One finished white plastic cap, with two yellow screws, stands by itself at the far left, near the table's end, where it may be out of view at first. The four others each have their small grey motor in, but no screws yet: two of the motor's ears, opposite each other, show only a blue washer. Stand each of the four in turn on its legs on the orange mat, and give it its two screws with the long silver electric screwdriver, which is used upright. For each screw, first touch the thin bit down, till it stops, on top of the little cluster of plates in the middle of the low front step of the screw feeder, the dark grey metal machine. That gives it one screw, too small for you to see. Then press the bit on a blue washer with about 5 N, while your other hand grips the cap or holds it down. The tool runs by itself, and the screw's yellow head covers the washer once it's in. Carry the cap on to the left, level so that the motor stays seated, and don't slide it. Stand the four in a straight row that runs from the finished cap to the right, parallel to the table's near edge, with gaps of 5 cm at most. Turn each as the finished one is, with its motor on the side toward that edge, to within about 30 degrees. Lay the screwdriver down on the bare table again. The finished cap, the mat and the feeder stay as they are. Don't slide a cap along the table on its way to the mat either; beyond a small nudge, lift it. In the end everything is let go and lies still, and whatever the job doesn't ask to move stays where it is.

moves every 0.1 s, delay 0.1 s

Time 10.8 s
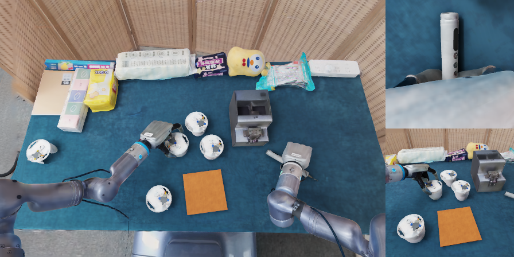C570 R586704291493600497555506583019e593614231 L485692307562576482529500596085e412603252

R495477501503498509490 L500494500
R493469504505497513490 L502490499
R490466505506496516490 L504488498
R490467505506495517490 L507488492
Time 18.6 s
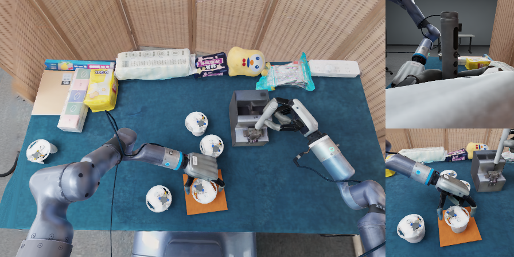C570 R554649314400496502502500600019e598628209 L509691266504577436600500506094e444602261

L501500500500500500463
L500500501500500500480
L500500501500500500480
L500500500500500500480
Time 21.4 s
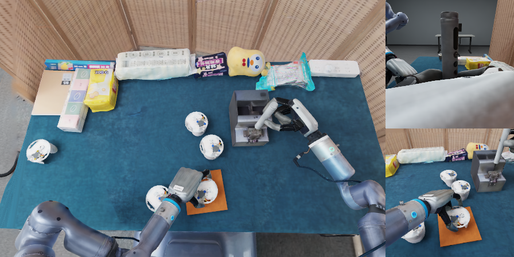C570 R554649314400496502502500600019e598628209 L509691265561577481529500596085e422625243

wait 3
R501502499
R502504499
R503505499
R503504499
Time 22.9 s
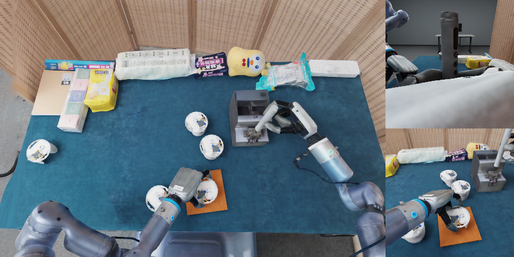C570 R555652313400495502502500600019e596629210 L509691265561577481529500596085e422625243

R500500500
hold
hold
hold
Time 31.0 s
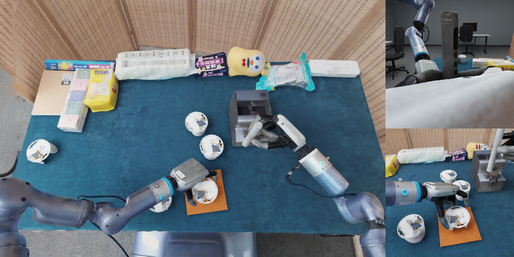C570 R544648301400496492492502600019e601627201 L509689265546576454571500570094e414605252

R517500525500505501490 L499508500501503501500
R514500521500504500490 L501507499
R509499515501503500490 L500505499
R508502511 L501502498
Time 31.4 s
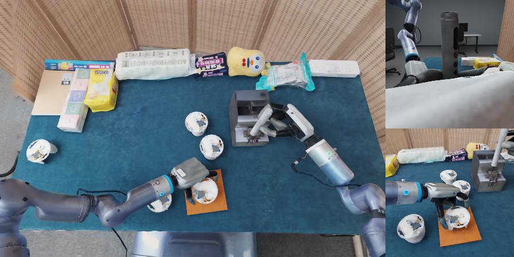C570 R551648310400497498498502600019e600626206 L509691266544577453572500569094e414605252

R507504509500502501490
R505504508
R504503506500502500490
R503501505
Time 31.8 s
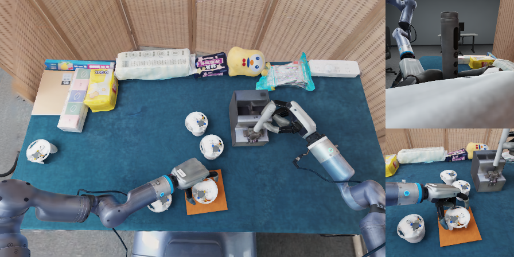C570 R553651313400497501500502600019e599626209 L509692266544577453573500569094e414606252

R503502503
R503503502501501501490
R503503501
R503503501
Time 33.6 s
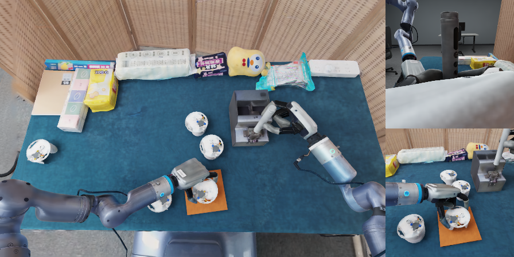C570 R550648308400497497497502600019e600626205 L509692265544577453573500569085e414606252

R479495477500495501490
R477495474500494501490 L500501500
R477495473501494501490
R478496474500495501490
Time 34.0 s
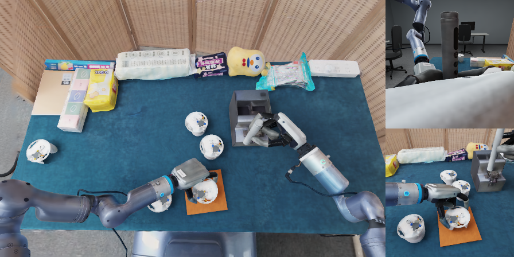C570 R541648298401497490490502599019e602627199 L509692265544577453573500569085e414606252

R476496473500494501490
R476495474500494501490
R477495474500495502490
R476496473500494502490
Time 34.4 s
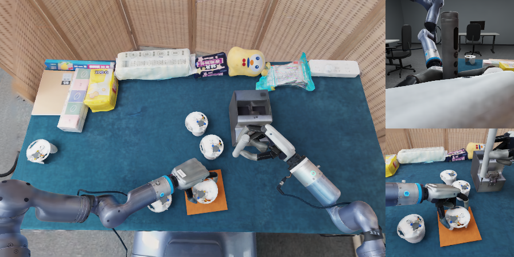C570 R531647288402497483483502598019e602627194 L509692265544577453573500569085e414606252

R477496474500494501490
R477495474500494501490
R476496472500494501490
R477496473500494501490
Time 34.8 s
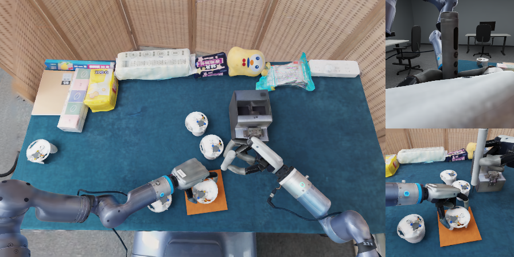C570 R521647278403497475474502597019e602628189 L509692265544577453573500569085e414606252

R477495474500494501490
R476496473500495501490
R476496473500495501490
R479499476500495502490
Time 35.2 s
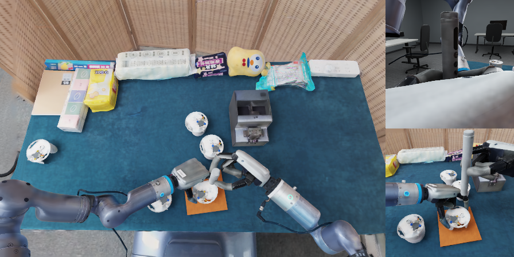C570 R511647267405497468467502595019e601629186 L509692265544577453573500569085e414606252

R482501479500495502490
R484502482500495501490
R487500486500496501490
R493502492
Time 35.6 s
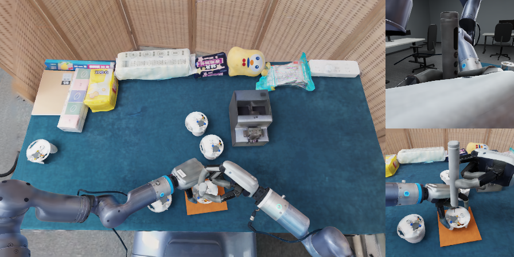C570 R505649261407497462462502593019e599630185 L509692265544577453573500569085e414606252

R496505496
R498506497500498501490
R498504497
R498502498
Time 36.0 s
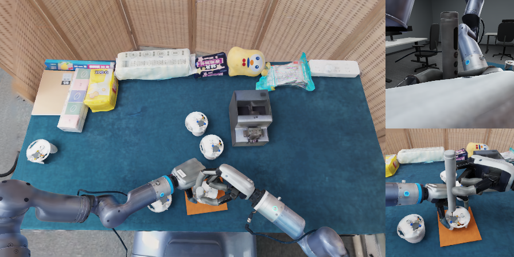C570 R504653260408497461461502592019e598631185 L509692265544577453573500569085e414606252

R498499499
R498499499
R499500499
R499501499
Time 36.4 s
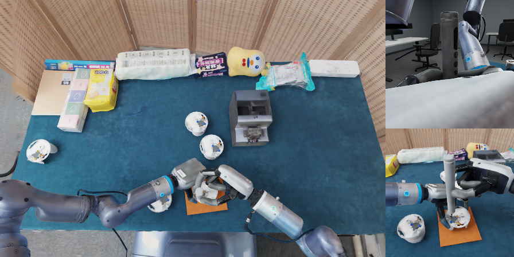C570 R504654259408497461461502592019e597632185 L509692265544577453573500569085e414606252

R499501499
R499499499
R499496499
R499496499
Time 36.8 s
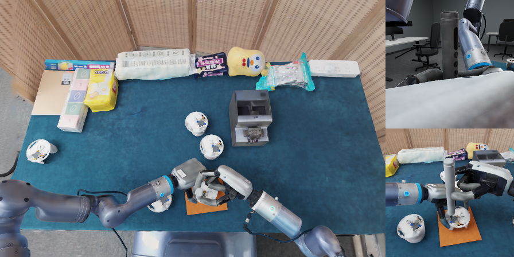C570 R504656259408497461460502592019e596633185 L509692265544577453573500569085e414606252

R499496499
R500497500
R500497500
hold
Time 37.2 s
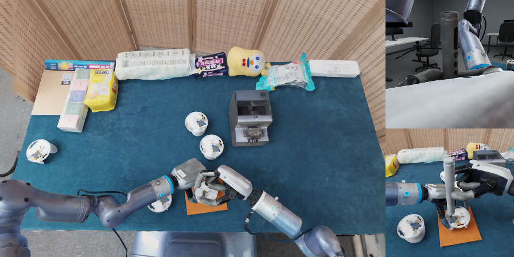C570 R504655259408497460460502592019e596633185 L509692265544577453573500569085e414606252

hold
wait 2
R500502499
R500504498
R500505499
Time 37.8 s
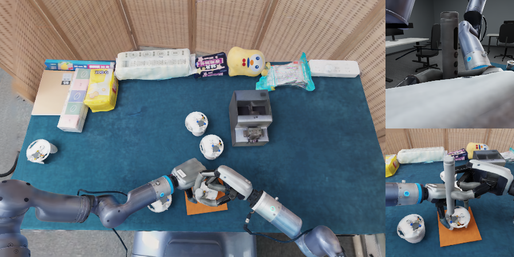C570 R504655259408496460460502592019e596633185 L509692265544577453573500569085e414606252

R500505499
R500504499
R500504500
R500504500
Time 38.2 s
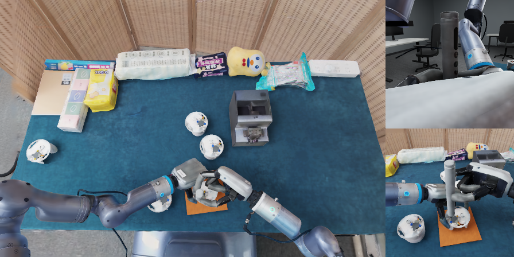C570 R504657259408496460460502592019e595634184 L509692265544577453573500569085e414606252

R500504500
R499504500
R499504500
R500504500
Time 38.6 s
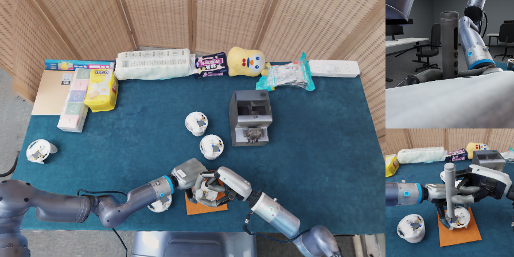C570 R504658259408496460460502592019e594634185 L509692265544577453573500569085e414606252

R501504500e502498504
R502505500e503498504
R502506500
R502508500
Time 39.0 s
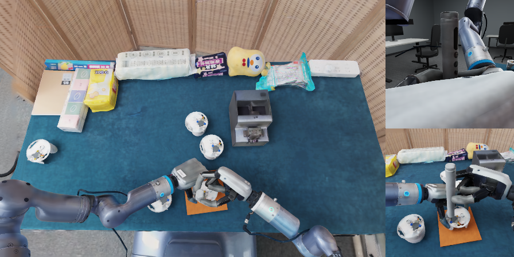C570 R504658259408495460460501592019e595634185 L509692265544577453573500569085e414606252

R502509500
R502508500
R500500500500500500490
hold
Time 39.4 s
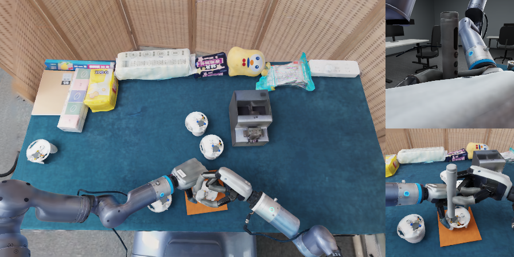C570 R505658259409494460460501592019e594634185 L509692265544577453573500569085e414606252

hold
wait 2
R501493501
R502486502500502500490
R510484512501504500490
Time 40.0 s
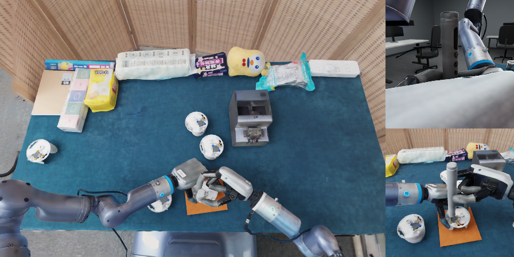C570 R505656259408495461460501592019e595633185 L509692265544577453573500569085e414606252

R519486521500505500490
R524490527500506499490 L499496501500499500490
R522492527500506499490 L498491501
R518496522500505500490 L498490502501498500490
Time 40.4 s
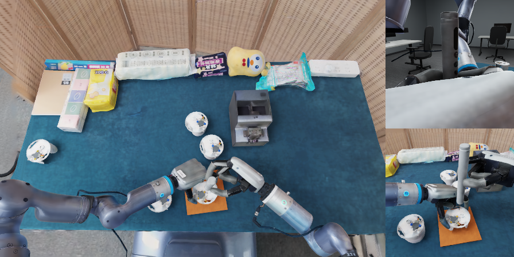C570 R512651267406495467467501594019e599631186 L509691265544576453572501569085e413605252

R519497522501504500490 L490490509501496500490
R521496524500505500490 L483490512500495500490
R518495522500505500490 L482492512501495500490
R516497520500504500490 L479494513501495500490
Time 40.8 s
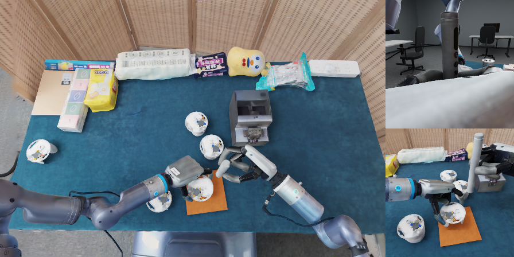C570 R522650277403495475475501597019e600629189 L503687268547577456568501573085e409601250

R518497522500504500490 L471496517501494500490
R520496523500504500490 L467497520501493500490
R519496522501504500490 L467499519501493501490
R518496522501505500490 L468499518501493501490
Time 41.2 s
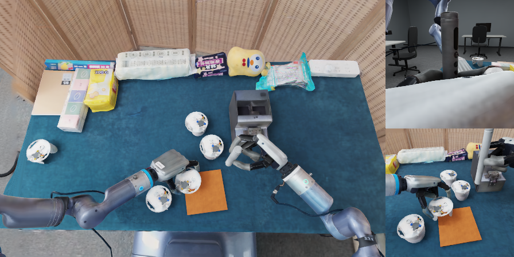C570 R530649286402496481481501598019e601628193 L491686275551576460561501579085e403598247

R518496523500505500490 L467499519501492500490
R511497514 L480499513502496500490
R512497514500503500490 L480499513502496501490
R516497519500504500490 L474498515501494500490
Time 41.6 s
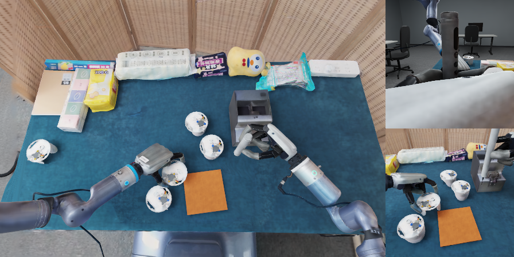C570 R536648293401496486486502599019e602627196 L482686280554576464555501584085e399596243

R520496524501505500490 L466499520501492501490
R511497514 L480499512501496501490
R510498514500502500490 L480499511501496500490
R514498519500503500490 L473499515501494500490
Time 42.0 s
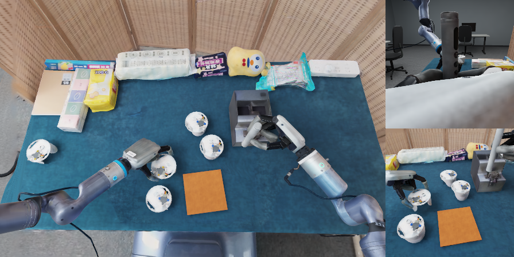C570 R542648300400496491491501600019e602626200 L473686285557576469547501588085e396594241

R519497524500505500490 L464500519501493501490
R511498514 L480498511501496501490
R508500512501502500490 L479499510502496501490
R510502516501503500490 L473498512501494499490
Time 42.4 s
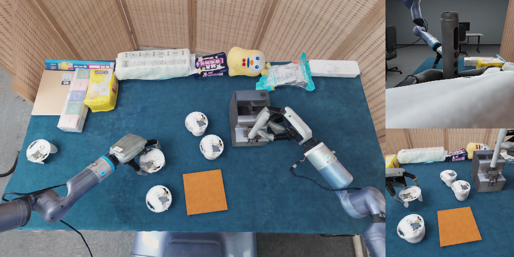C570 R548648306400497496496501600019e602625204 L463686291560576474540501592085e394592239

R513503520500504501490 L463499515501493501490
R507501512 L479499508501496501490
R504502506500501500490 L478499506501496501490
R504505506501501500490 L471498507501494500490
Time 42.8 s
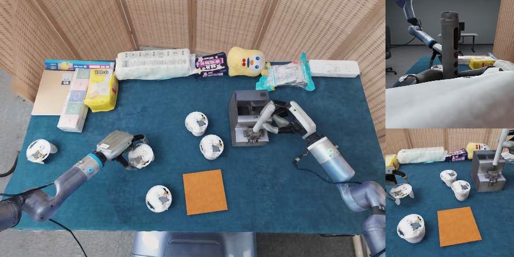C570 R552649312400497500500502600019e600626208 L452686295561576478532501595085e392591237

R507507508501502500490 L462499509501493501490
R503503504 L478499506501496501490
R501501501 L478499504501496501490
R502503501 L471498503501494500490
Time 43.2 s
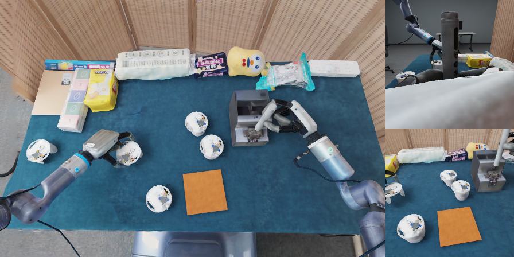C570 R554651313400497501501501600019e599626210 L441686297563576484525501597085e391590235

R504505501500501501490 L461499503501493501490
R502502501 L478498502501496500490
L478498502501496501490
L470498502501494500490
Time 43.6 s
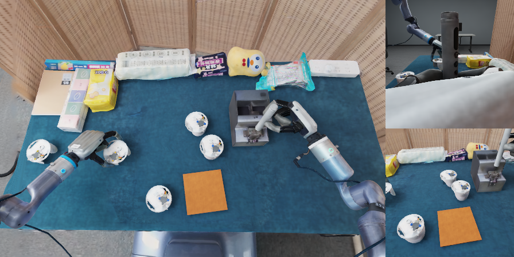C570 R555652314400496502502501600019e598626210 L430686298564576489517500599085e389590232

L461499502500493501490
L478499501500496501490
L478498502501496501490
L470498502501494500490
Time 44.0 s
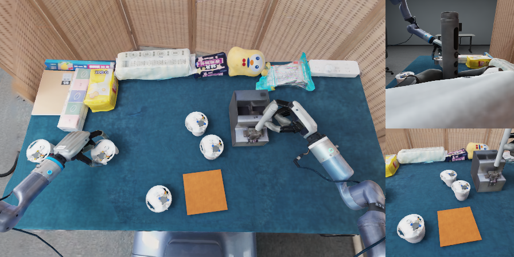C570 R555652314400496502502501600019e598627210 L418686299564576494509501600085e388590230

L462499501501493501490
L480499501501497501490
L480499501501497501490
L472499501501494500490
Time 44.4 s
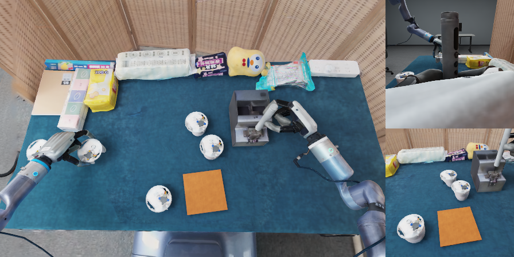C570 R555652314400496502502501600019e598627210 L407686299564577499501500600085e387590228

L463500501500493500490
L479500501500496500490
L483502501501497501490
L481503501501496500490
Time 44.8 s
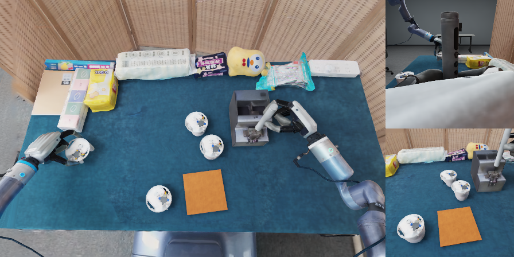C570 R555652314400496502502501600019e598627210 L396686300564576504493500600085e387593227

L478504500500496501490
L484503501500497500490
L492501501
L495503500
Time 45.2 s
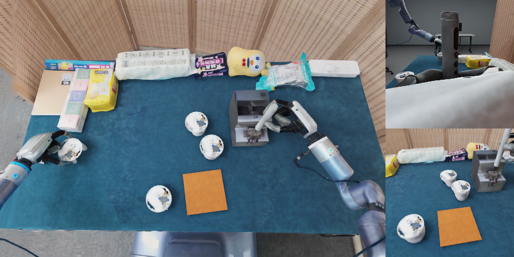C570 R555652314400496502502501600019e598627210 L389688300564577507488501599085e387596226

L495505501501499500490
L495506500
L496504501500498500490
L496503501
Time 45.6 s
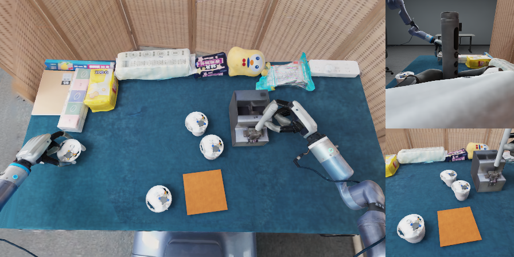C570 R555652314400496502502501600019e598627210 L387690300563577509486500599085e388599226

L498504501
L499505501
L500505500
L500502501501499500490
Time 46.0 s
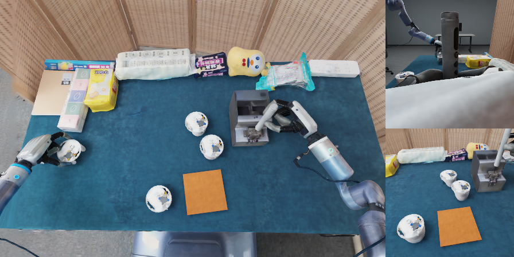C570 R555652314400496502502501600019e598627210 L386693300563577509485501599085e388601226

L501500501
hold
hold
hold
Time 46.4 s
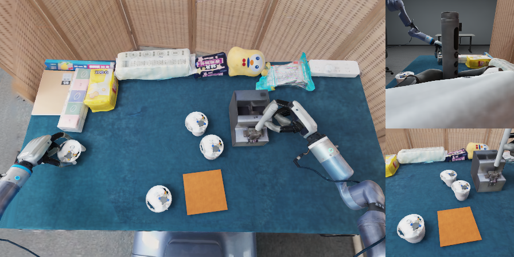C570 R555652314400496502502501600019e598626210 L386693300563577510484500599085e388602225

R500496500 L500500501500501501520
R500492500 L500500501500501501520
R500489499 L501500501500500500511
R499486499
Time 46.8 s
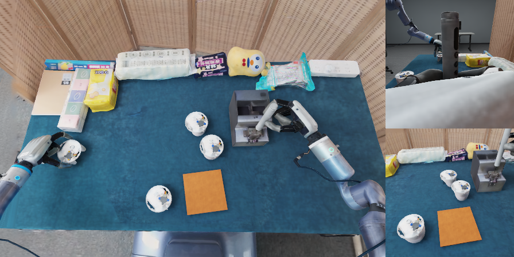C570 R555651314400498503503502600019e599626210 L386693300563577510484500599094e388601225

R499490499 L501490501
R500494499 L501481500
R499496499 L511478496501501500500
R499496499 L522480490
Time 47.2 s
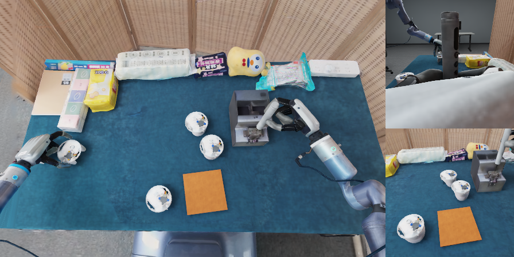C570 R555649314400498503503501600019e600625209 L389687300563577509486499599094e386595225

R499495499 L519486490499500499500
R499496499 L520493490500500499500
R500497500 L527498487500501500500
L532499484500501498500
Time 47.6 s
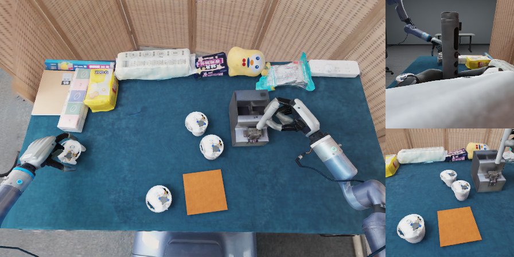C570 R555648314400497502502501600019e600625209 L400685294563578507488500599094e384588222

L517498492
L517499491500500499500
L525499488
L533499485500501498500
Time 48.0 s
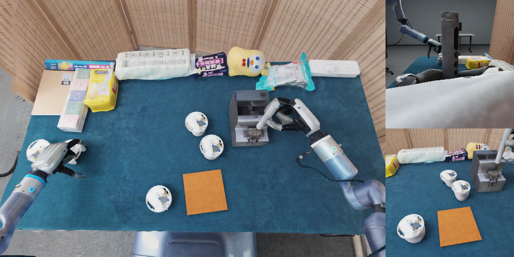C570 R555648314400497502502501600019e600625209 L409685289563578506490500600094e383587220

L518498492
L518499492500500499500
L525500488500501500500
L533499485
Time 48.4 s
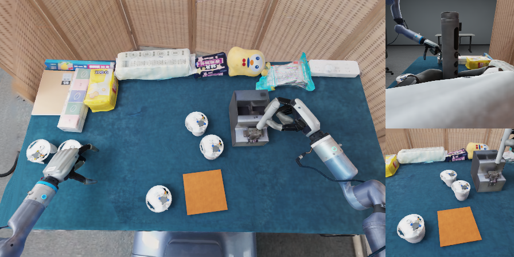C570 R555648314400497502502501600019e600625209 L419685284563577505493500600094e383587218

L518499492
L519499492500500499500
L526500488500502500500
L534500484
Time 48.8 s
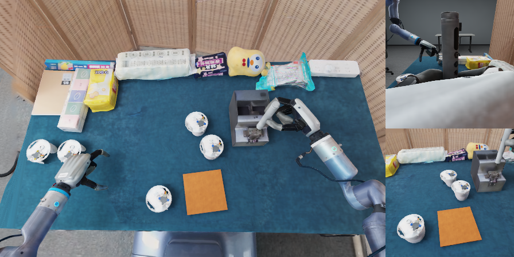C570 R555648314400497502502501600019e600625209 L429684279563577503495500600094e383590217

L531501484500501499500
L532500484
L532500485500501499500
L519500491
